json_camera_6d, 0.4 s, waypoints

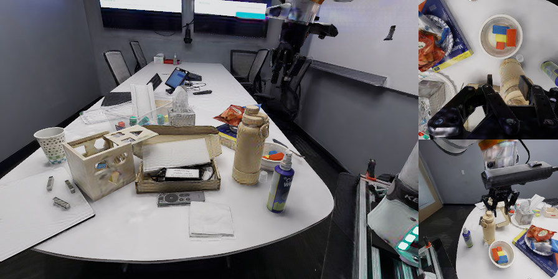R 220 -181 657, -13 85 51, 32 52 -79, 42. Camera 443, 5 -89 -45
{"arm": {"position": [0.220, -0.181, 0.657], "rotation": [0.939, -0.061, 0.338, 0.319, 0.522, -0.791], "gripper": 0.042}}

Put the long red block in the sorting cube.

{"arm": {"position": [0.260, -0.016, 0.718], "rotation": [0.921, -0.131, 0.367, 0.373, 0.562, -0.738], "gripper": 0.041}}
